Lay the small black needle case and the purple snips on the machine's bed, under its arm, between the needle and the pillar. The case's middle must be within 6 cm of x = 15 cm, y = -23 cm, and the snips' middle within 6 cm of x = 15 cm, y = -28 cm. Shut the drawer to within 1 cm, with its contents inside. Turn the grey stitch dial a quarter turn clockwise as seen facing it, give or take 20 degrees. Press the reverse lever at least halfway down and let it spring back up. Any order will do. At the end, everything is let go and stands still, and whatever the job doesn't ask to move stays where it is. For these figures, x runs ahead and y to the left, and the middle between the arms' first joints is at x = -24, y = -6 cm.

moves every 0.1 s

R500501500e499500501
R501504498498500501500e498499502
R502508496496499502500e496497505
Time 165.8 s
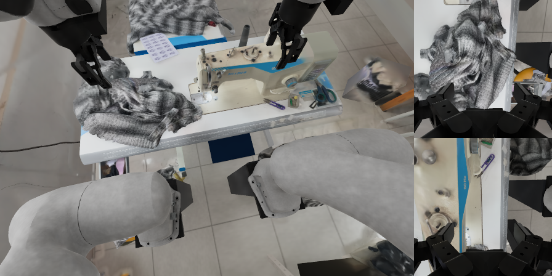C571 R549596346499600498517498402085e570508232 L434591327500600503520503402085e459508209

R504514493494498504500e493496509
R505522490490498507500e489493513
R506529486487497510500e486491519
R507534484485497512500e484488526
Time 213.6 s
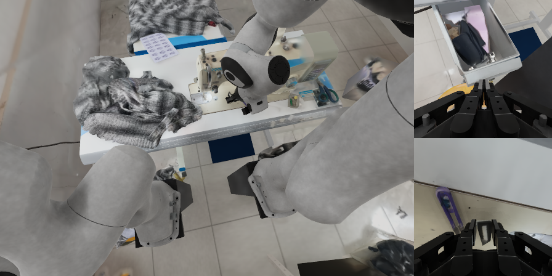C571 R531661351483592534410500457022e543508293 L395679242526579555596484478001e397522257

R500512504 L501538513496503496499
R500500500 L500500500500500500499
R500500500500500500490 L500500500
R499498501 L502497489
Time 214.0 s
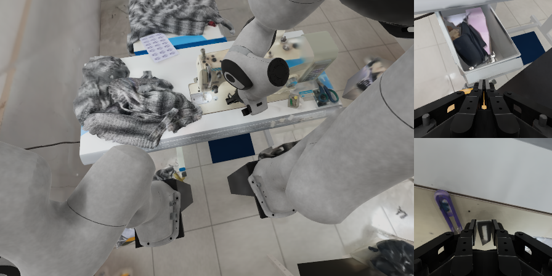C571 R531663351483593534410500457022e542508294 L394679244525578557596485478001e397523258

R499498501 L502497490
R499498501 L503497491
R499498501 L503498493
R499498501 L504498494
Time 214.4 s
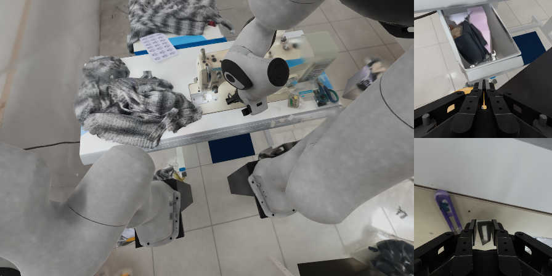C571 R531663351483593534410500457022e542508294 L393679243524578557597485480001e397523257

R499498501 L504498494
R499498501 L504498494
R499498501 L504498494
R499498501 L503498496
R499498501 L503499498
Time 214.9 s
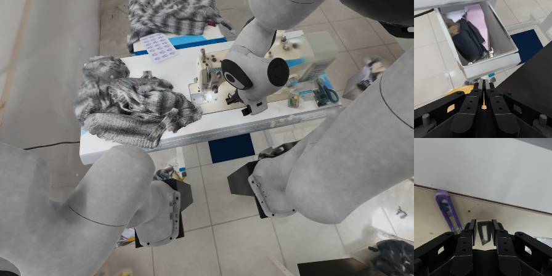C571 R531663351483593534410500457022e542508294 L394679242525579556596485478001e397522257

R499498501 L502499500
R499498501 L502499501
R499498501
R499498501
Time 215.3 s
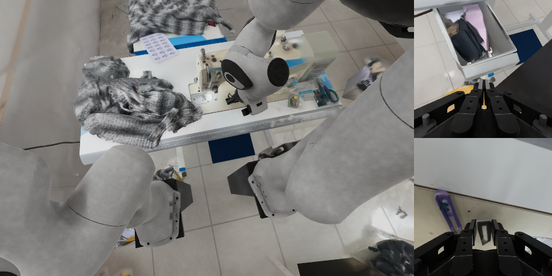C571 R531663351483593534410500457022e542508294 L394678242526579556596485477001e397522257

R499498501
hold
hold
hold
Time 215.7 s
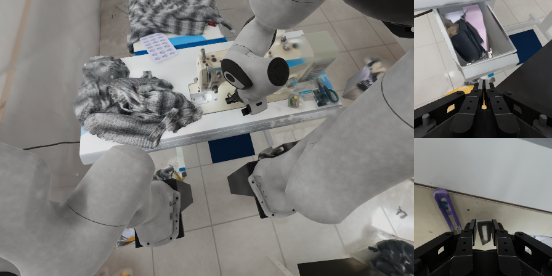C571 R530662351483592534410499457022e542508294 L395678242526579556596484478001e397522256

hold
hold
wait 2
R501504501 L501507499
R502508503499500498490 L502514498498501499499
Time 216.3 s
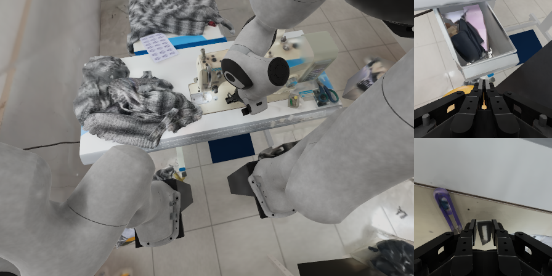C571 R530662351483592534410499457022e542508294 L395678242526579556596484478001e397522257

R502510503 L503520497497502498499
R502512503 L504526496496502497499
R503512502 L504531495496502497499
R503512502 L503535494496501497499
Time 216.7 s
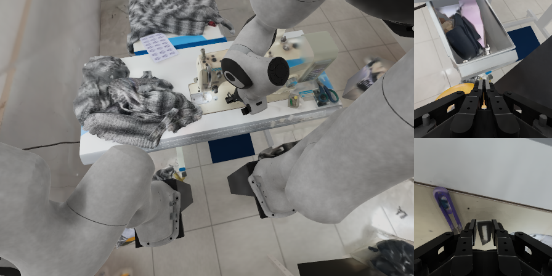C571 R530662352483592534410499457022e542508294 L396681242528580553595482476001e396524257

R503512502499500498516e482508504 L499531500497501498499
R503512502499500498516e481508504 L497526507
R504505498499500498517 L494520517
R504498493499499498509 L492516524
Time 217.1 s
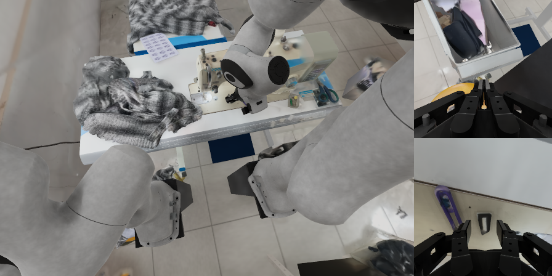C571 R530662352483592534410500457038e542508293 L396685244530580551595480475001e393527260

R508487483499499498508 L490514533
R512477473499500499507 L488512541
R509477474500500501507 L490510536
R503480478 L489508542
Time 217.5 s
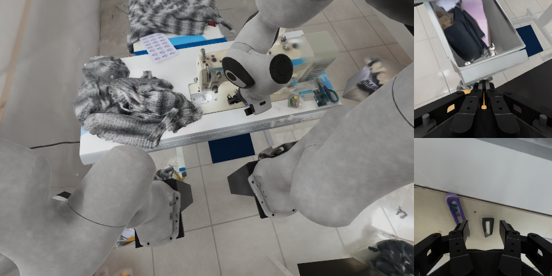C571 R534658349487593533410502457046e544506290 L394687252531581550595479475001e394527264

R499486484501499503500 L488507545
R498492488 L486505551
R498496491 L485505556
R498498492 L485504557
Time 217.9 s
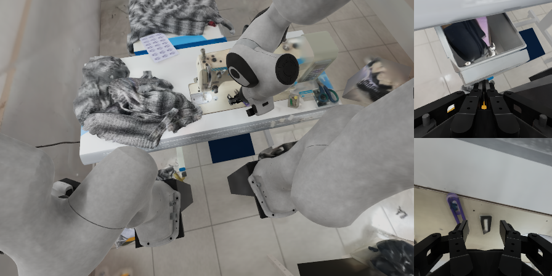C571 R534656347485593534410501457046e549505288 L392687264531581550594479475001e397526268

R498499492 L485504558
R499498493 L487504548
R500498495 L489504538
R500497498 L491504530
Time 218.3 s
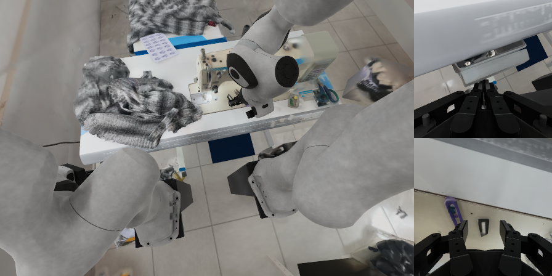C571 R533656345485593534410501456046e549504287 L390687276532581549594479474001e399526272

R500498500 L492504526501497501499
L492504525501497501499
L491504526501497501499
L491504528
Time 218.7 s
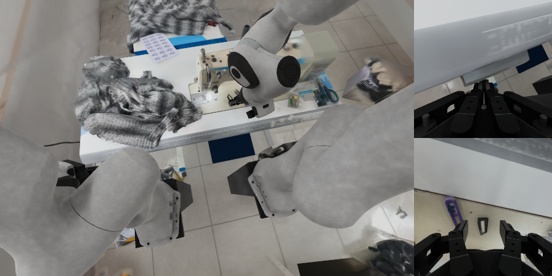C571 R533655345484593534410500456046e551504287 L389687280532581549594478475001e400526274

L491504529
L492504524
Re494500497 L493504520502498501499
Re494500497 L493504520503498501499
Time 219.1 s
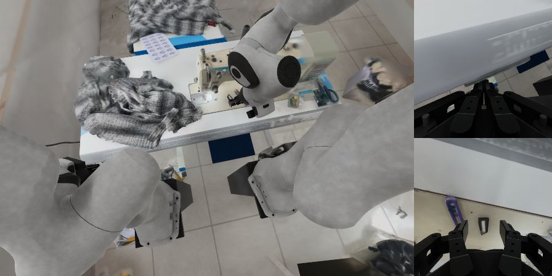C571 R534655345484593534410501457046e550504286 L388687281532582548594478475001e401526274

L493504520503498501499
R498502500 L496503509503498501499
R499502501 L498503497503498501499
R502502502 L500502485503498501499
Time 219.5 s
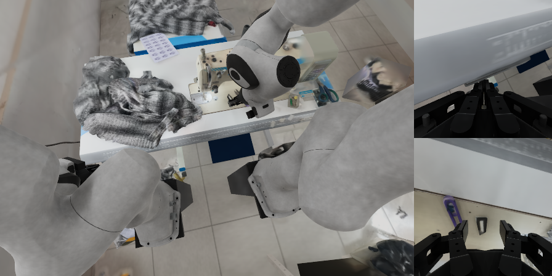C571 R533655345484593534410500456046e550504286 L388687281531582548595478475001e401526274

R502502502 L503502474503498501499
R502502501 L504491470503499501499
R501502501 L506483473504500500499
R501502501 L504479481504501500499
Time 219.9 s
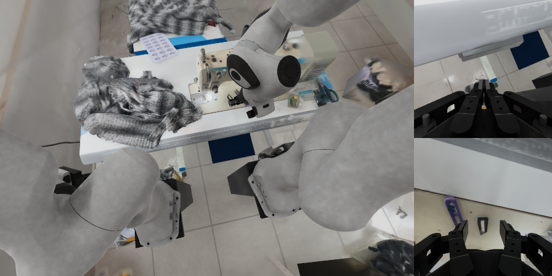C571 R533655345484593534410500456046e550504286 L388685271530583548595479477001e400524271

R501502501 L502476492505501501499
R501502501 L501476498504500500499
R501502500 L502478502504500500499
L502482503503500499499
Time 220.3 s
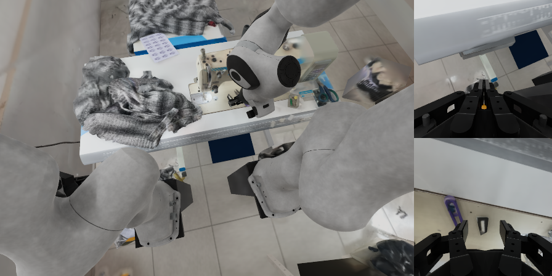C571 R533655345484593534410500456046e550504286 L386679268529582549595481476001e404519266

L503485503
L504488502
L504489502
L504490502
